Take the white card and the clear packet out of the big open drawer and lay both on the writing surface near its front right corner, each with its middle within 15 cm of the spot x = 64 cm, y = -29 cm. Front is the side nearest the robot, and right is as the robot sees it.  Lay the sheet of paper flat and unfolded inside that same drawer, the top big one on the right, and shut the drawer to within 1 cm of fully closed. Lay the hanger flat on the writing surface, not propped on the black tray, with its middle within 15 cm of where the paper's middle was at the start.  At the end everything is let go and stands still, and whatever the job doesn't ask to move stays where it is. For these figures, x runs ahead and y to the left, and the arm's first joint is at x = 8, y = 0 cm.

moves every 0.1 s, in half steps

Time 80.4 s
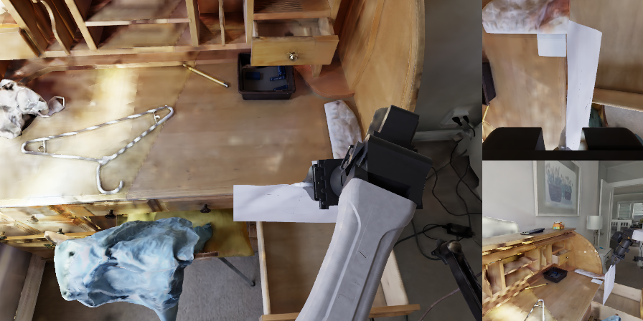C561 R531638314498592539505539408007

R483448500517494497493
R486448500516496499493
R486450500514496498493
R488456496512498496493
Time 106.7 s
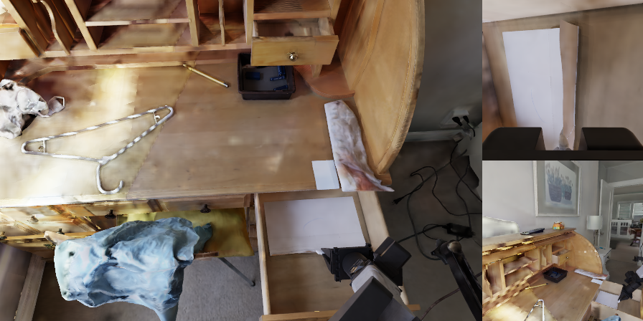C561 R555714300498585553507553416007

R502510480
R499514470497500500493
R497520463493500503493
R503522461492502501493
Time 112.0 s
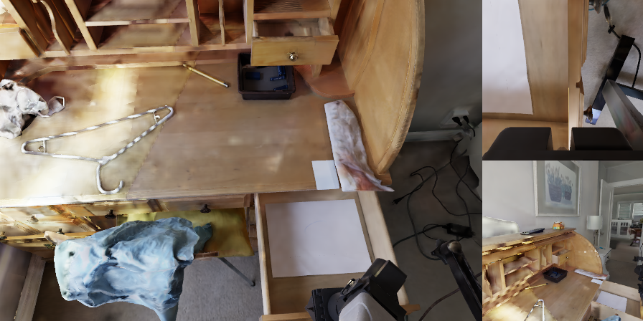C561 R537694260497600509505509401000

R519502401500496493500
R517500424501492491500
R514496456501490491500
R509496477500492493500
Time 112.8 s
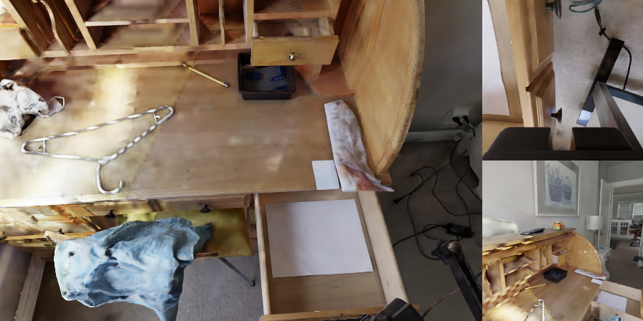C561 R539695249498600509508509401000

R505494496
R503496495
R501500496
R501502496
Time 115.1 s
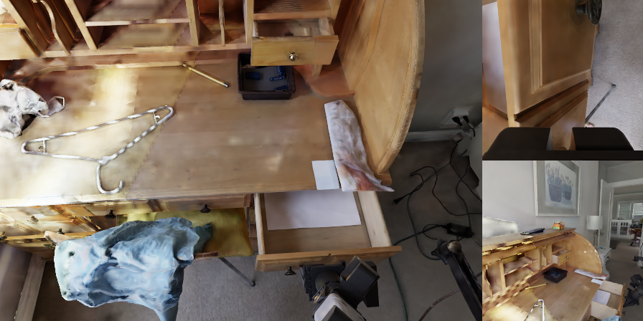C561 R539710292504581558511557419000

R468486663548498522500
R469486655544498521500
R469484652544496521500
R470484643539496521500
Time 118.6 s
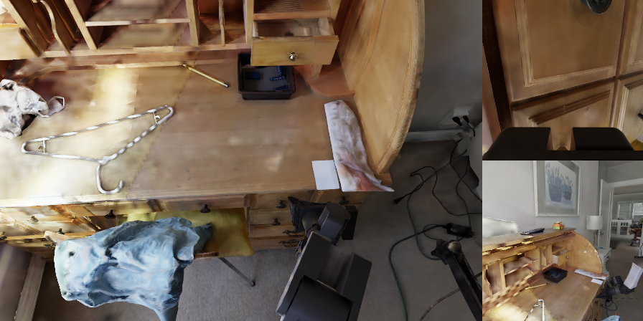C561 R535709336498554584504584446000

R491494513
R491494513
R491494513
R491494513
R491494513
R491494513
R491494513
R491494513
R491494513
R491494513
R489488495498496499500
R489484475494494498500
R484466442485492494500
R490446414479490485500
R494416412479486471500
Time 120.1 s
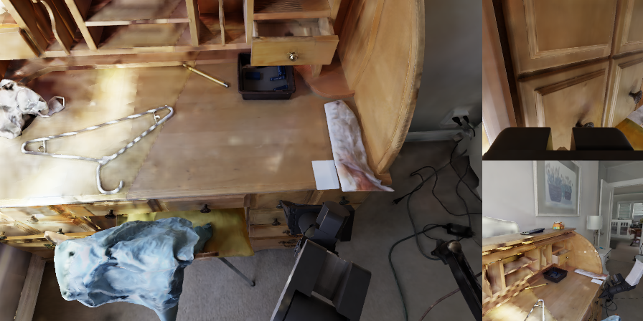C561 R529703330492561579505579439000

R489402421481480462500
R480386439483472451514
R469378454486466444505
R454382475492462438505
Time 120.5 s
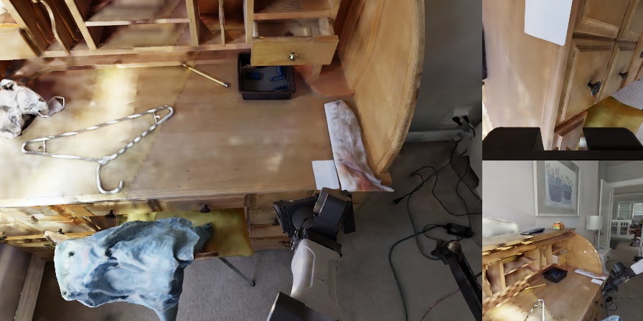C561 R519683322488570570527570434004

R455380490499460436500
R435410495502460438509
R421438498504460439506
R397470500503460441509
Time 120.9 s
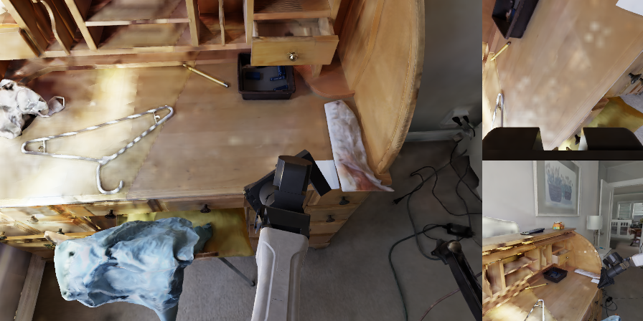C561 R500666324486570570559562449010

R386486502503462443505
R382490507508462444509
R386490512509464445505
R388498516509466445509
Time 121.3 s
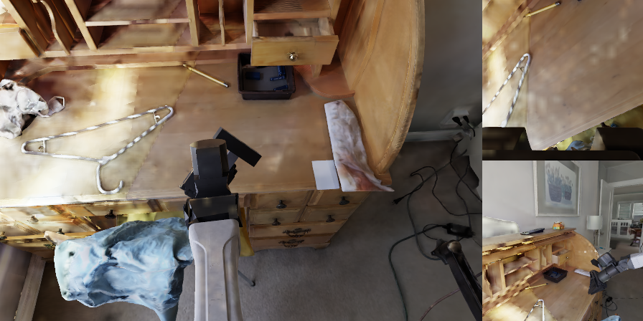C561 R469659327480568571582551474021

R390512520508466444505
R390522520504466442510
R392520524507464441506
R395518531510464444507
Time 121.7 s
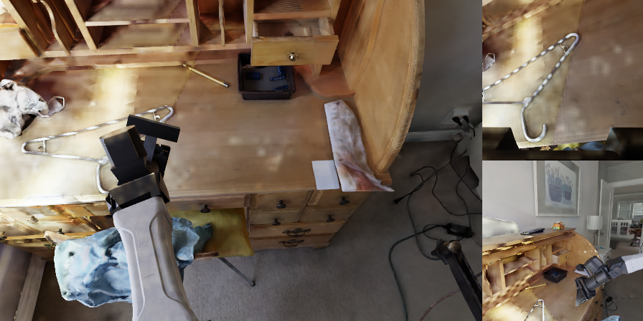C561 R440658329475568569594534499032

R398520533512466445500
R411538535511470449500
R423556536510472451500
R440580536508476454500
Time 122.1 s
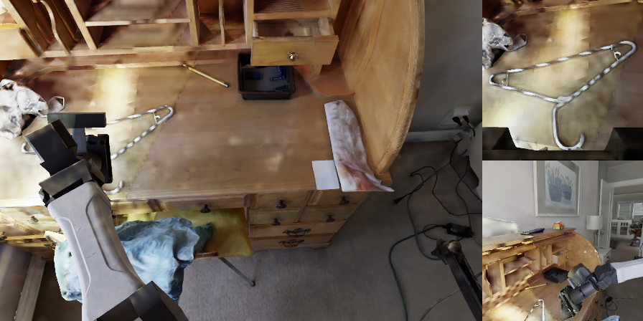C561 R415660333471568568596518522034

R449594537508478457500
R472590532505484462500
R490580527504488466500
R517554524504496473500
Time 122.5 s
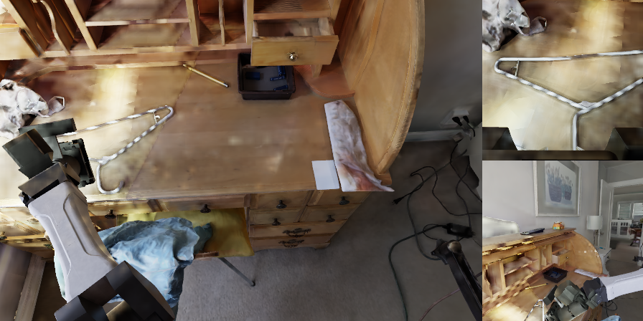C561 R402671335470569566594508534034

R534534521503500478500
R542522520504504481500
R543522518503504482500
R543526516501504481500
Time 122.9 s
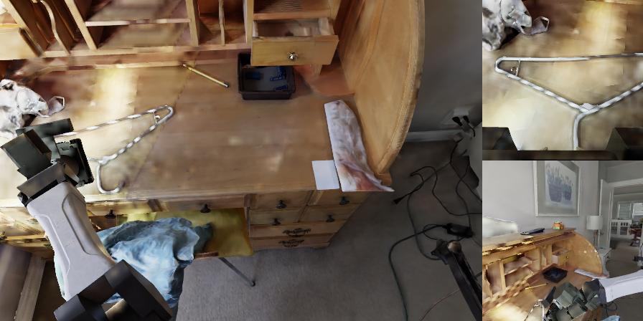C561 R402671336471568567594506535034

R543526516501504481500
R538526512500504483500
R527524507498504489500
R521520505497504493500
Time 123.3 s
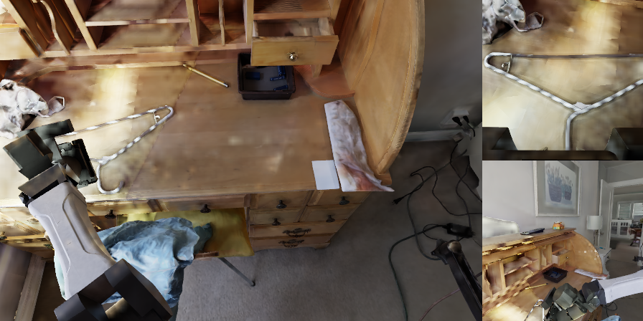C561 R404673337475569568594500535034

R517514504
R513510502
R508510499
R505510496
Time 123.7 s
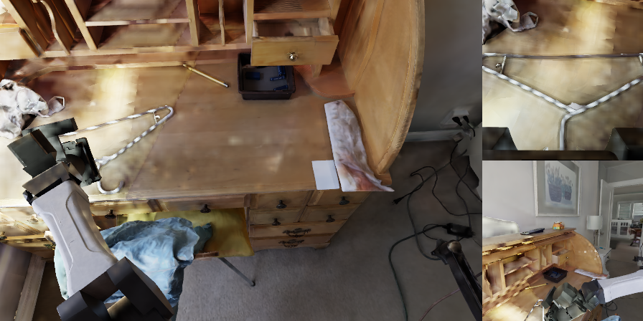C561 R406673338476569568594499533034

R502510494
R499506494
R498502496
hold
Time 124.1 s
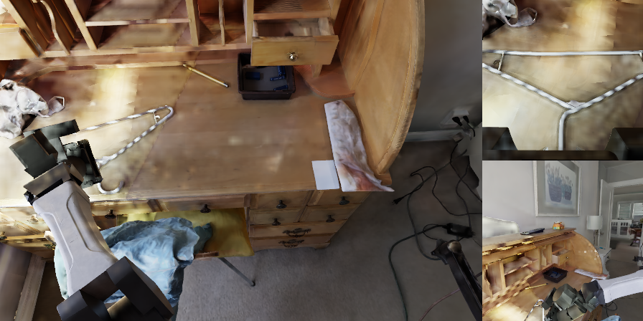C561 R406674337477570567594499533034

hold
hold
R496498499
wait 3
R497498500
R497498500
R495506504
R493514510
R488530521
R484540530
R484538533
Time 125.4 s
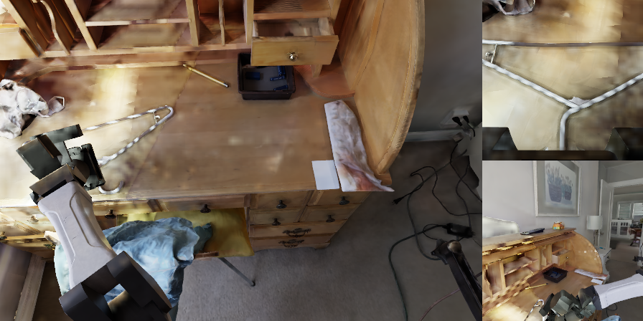C561 R405682338478572565594498534034

R486528534505502503500
R491516530507502505500
R494510525508502506500
R498506520507502505500
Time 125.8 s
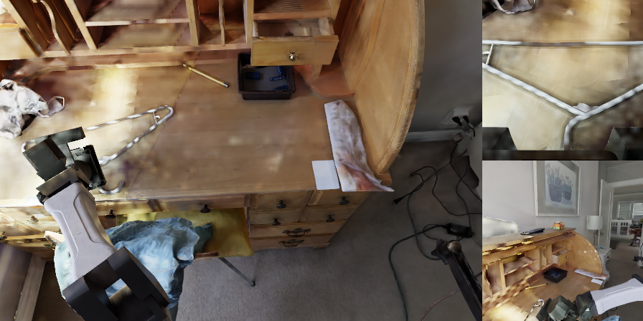C561 R403686341477570567594499534034

R505516511
R509520504
R509518504
R508514506
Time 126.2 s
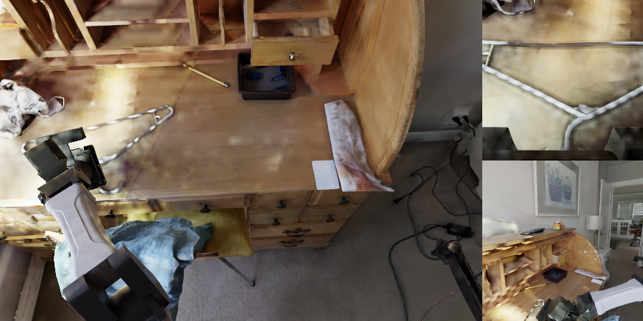C561 R403687342477570567594499534034

R508510506
R508510506
R508510506
R507510505
R506510502
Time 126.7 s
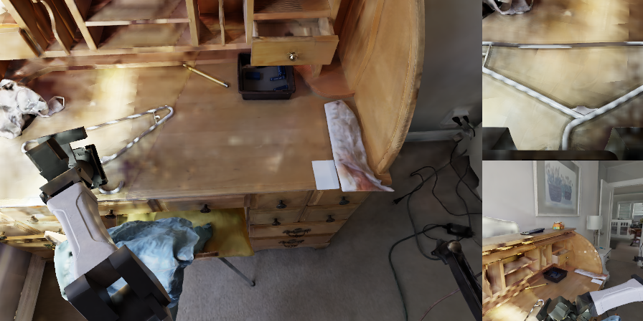C561 R403687342477570568594499533034

R504508501
R504508501
R503508500
R503508500
R504508501
R504508501
R503508500
R503508500
R503508500
R503508500
R503504500
R503502500
R503502500500500500466
R503502500500500500466
R501504496498500499480
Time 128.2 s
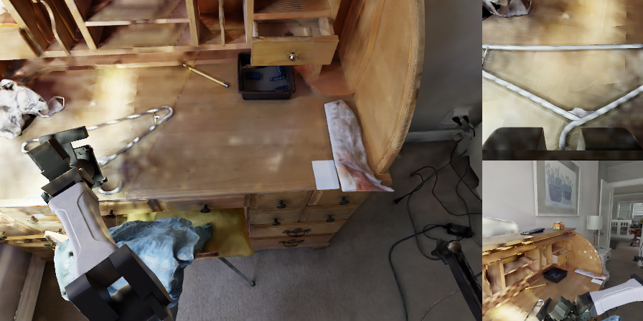C561 R404687343477569569595499532006

R500502493497498498495
R500502493497498498495
R500502493497498498494
R500502493
R500502493
R500502493
R500502493
R500502493
R500502493
R499500494
R498500496
R497500498
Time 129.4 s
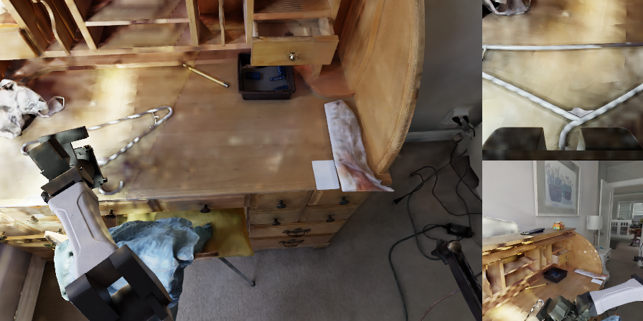C561 R404687343478570568595499532006

hold
hold
hold
hold
R498482499
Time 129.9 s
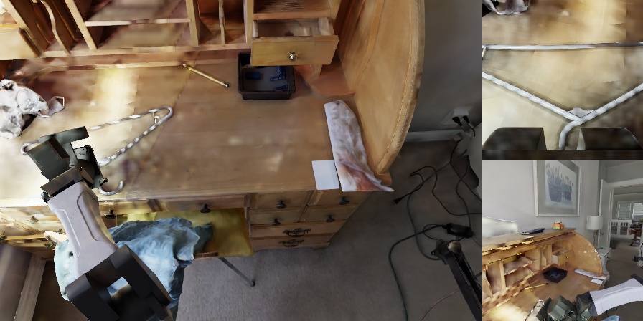C561 R404687342478570567595499532006

R500464497
R507434497
R510404503507502505495
R536392511511506508495
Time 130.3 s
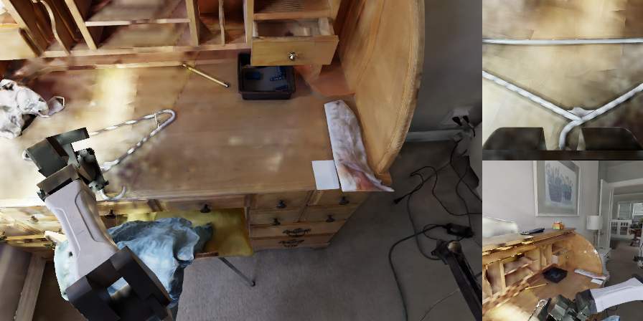C561 R407688339481576562594496533006

R561378521516508512495
R604380530518514513494
R632380539521518512495
R643388540522520511495
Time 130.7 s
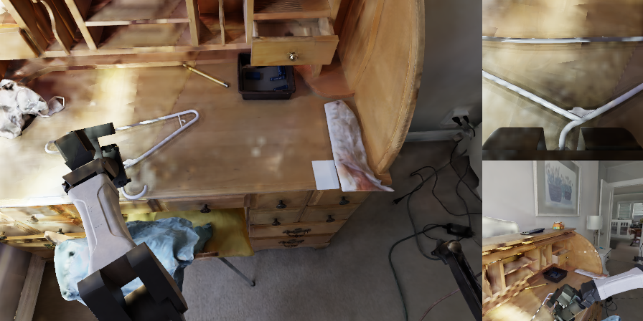C561 R425684340486577562597497525006

R644398536522518511494
R637408528521516508495
R635412524521514508494
R629416525521510508495
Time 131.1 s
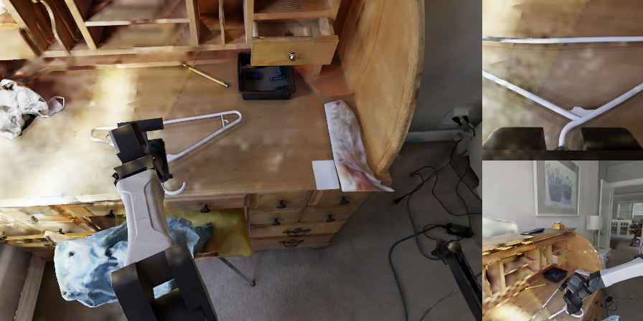C561 R450683343493577563599497514006

R626418526521508508495
R619424526523504506495
R612430525524500505494
R606436524522496503495
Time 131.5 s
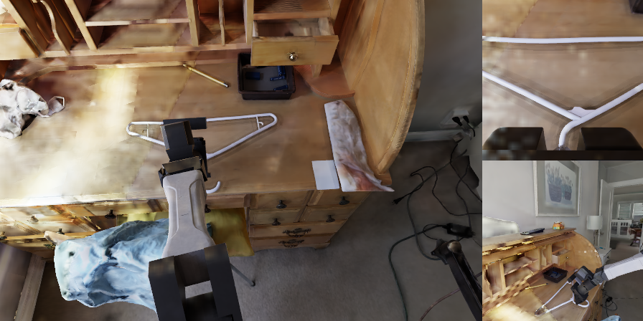C561 R473685345496577564600498509006

R604438522520494502495
R585434521522494503495
R567428523523494502495
R531422522523492502495
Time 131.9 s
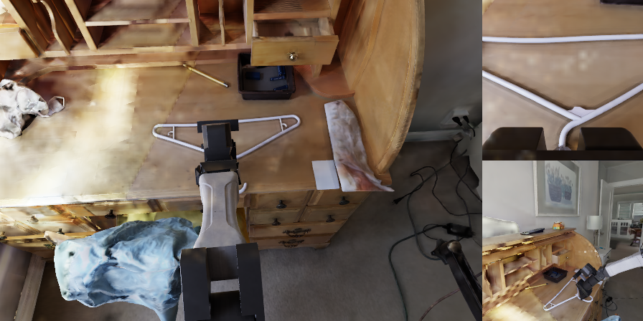C561 R488688345495578563600499509006

R508418520524494500495
R496418519524494500494
R496418519524496500495
R496418519524498500495
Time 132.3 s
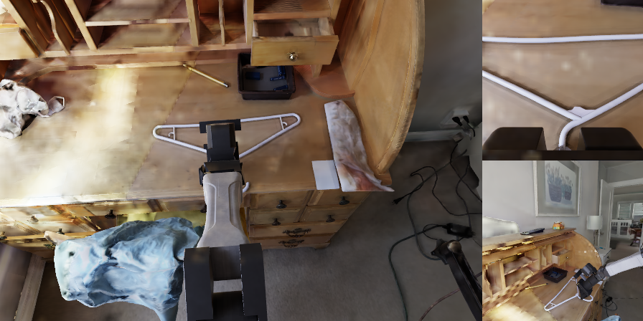C561 R488687346493577563599499511006

R496418519523500502495
R497422518522500501495
R498440513516500502495
R498464506510500500495
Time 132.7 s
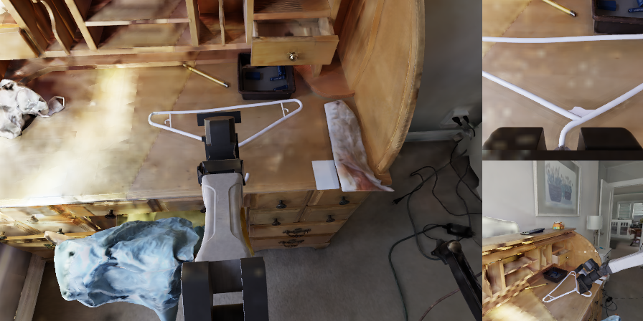C561 R488678348493571570599499511006

R497492500
R500506497
R501508498
hold
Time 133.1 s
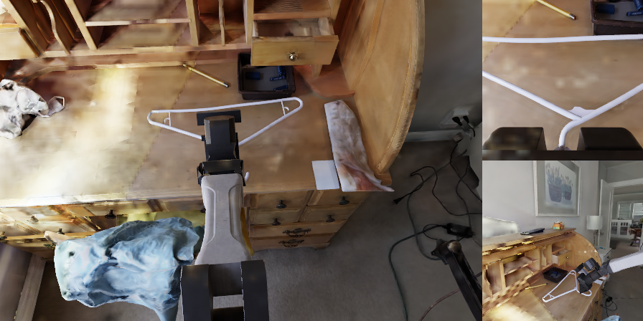C561 R488677348493570571599499511006

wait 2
R502510501
R502518501
R503536500
R502550497
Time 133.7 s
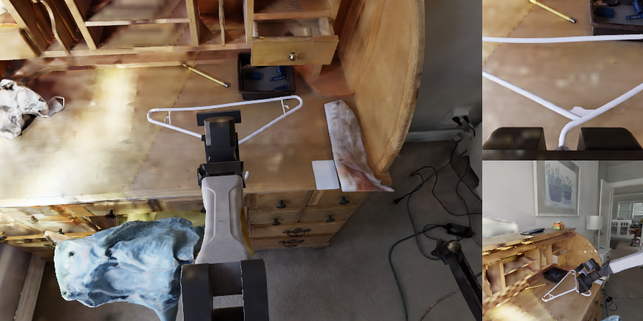C561 R488678349493568573599499511006

R501558496493500500495
R501566496493500500495
R501564496490500500495
R500564490488500499495
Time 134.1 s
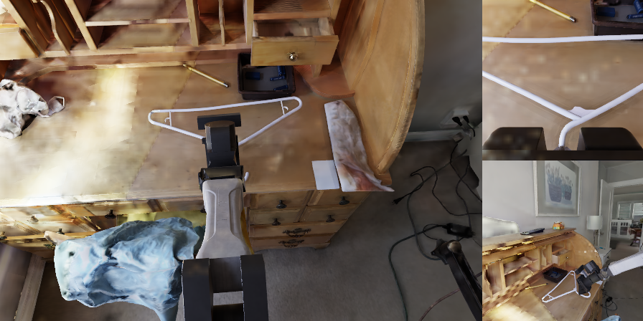C561 R488681350493567574599499511006

R500554490490500500495
R501544491490500500495
R500540493490500500495
R500538493491500499495
R500538493491500499495
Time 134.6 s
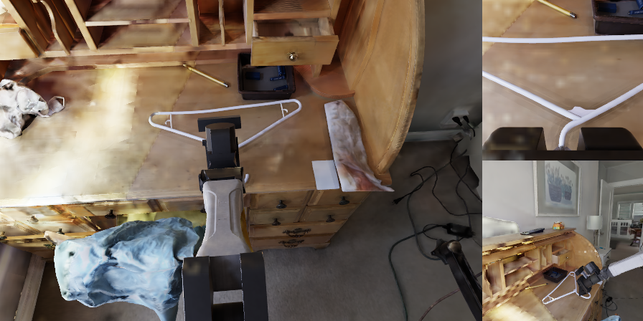C561 R488682349493568573599499511006

R500538493490500500495
R501534496493500500495
R500520497
R500504500
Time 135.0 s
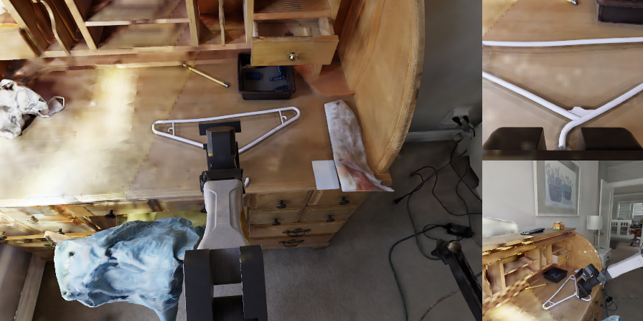C561 R488687348493570571599499511006

hold
hold
R500500500500500500524
R500500500500500500524
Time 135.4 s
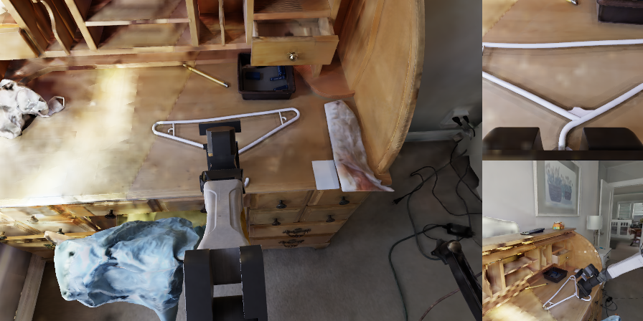C561 R488687348493570571599499511019

R500500500500500500521
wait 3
R499476502504500501500
R499454504509500501500
R499410504519500501500
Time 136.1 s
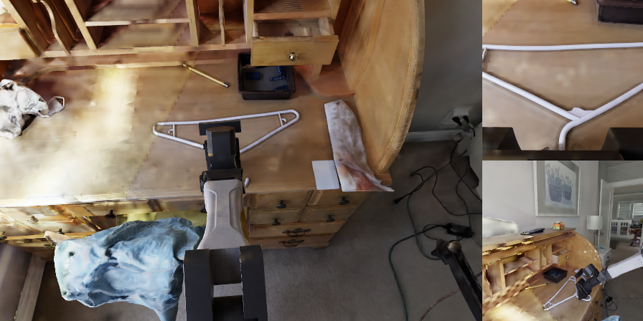C561 R488687348493570571599499511031

R499368504528500502500
R502342484528502502515
R502336462523502502515
R505366423507502500521
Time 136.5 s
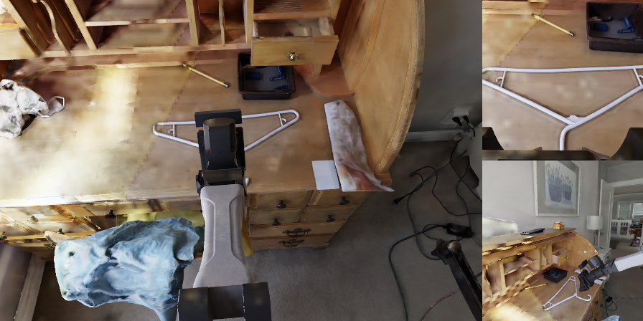C561 R488668345492564577599499511050

R507394397497504500512
R509410384492506501520
R510412382490506500512
R508418405496508499507
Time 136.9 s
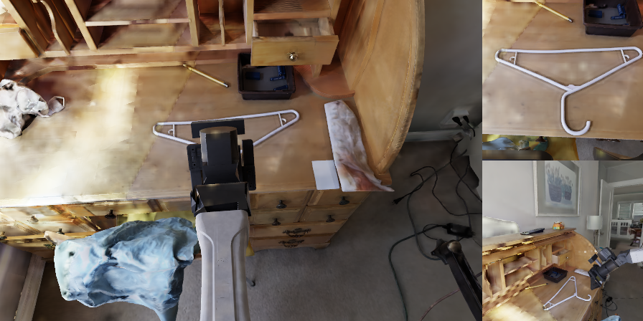C561 R490656326493571570599499511075

R508428427500508500500
R504452456504506501500
R500472476503506502500
R499482487
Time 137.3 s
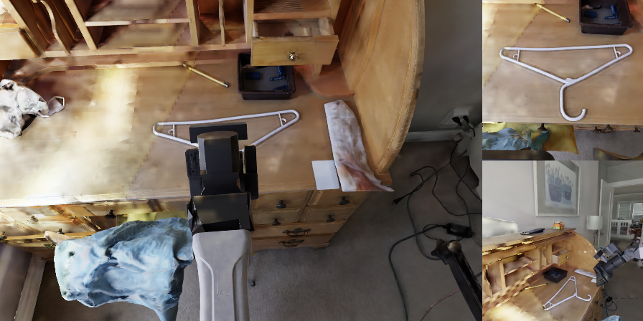C561 R491651320494571570600499509074

R501486488
R500484490
R500484490
R499484492
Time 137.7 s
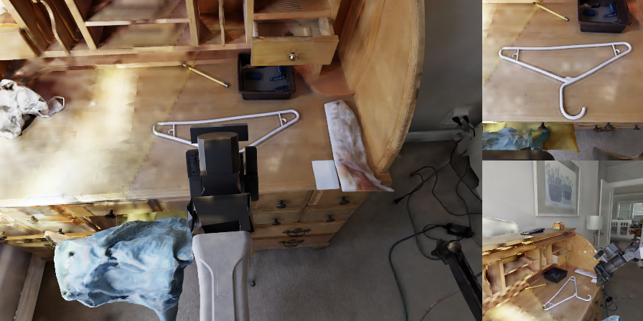C561 R491650319495571570600499508074

R499486494
R498492496
hold
hold
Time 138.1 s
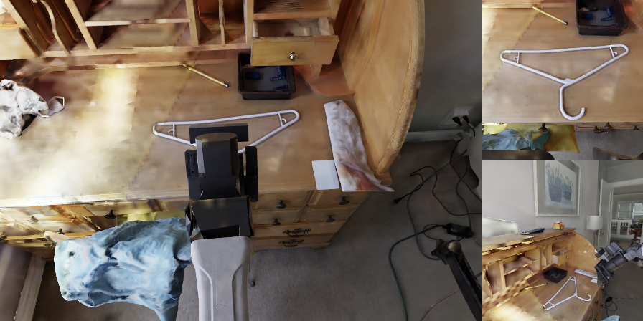C561 R491648319495570571600500507074

hold
hold
hold
hold
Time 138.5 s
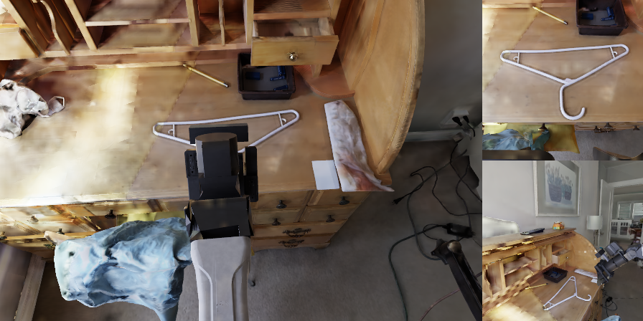C561 R491648318495570571600500507074

hold
hold
hold
hold
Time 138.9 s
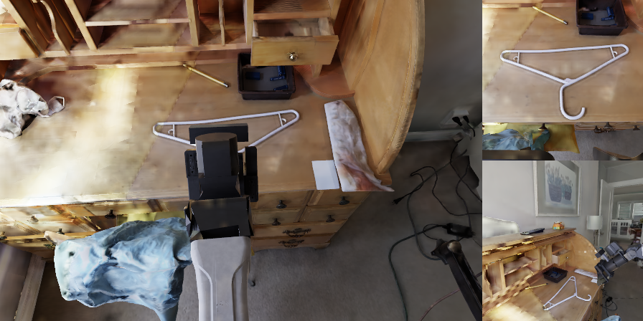C561 R491648318495570571600500507074

hold
hold
hold
hold
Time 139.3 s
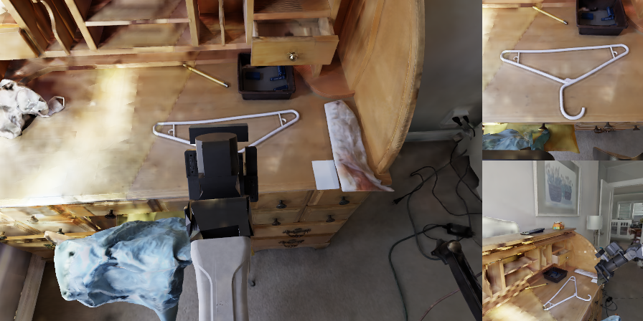C561 R491648318495570571600500507074

done
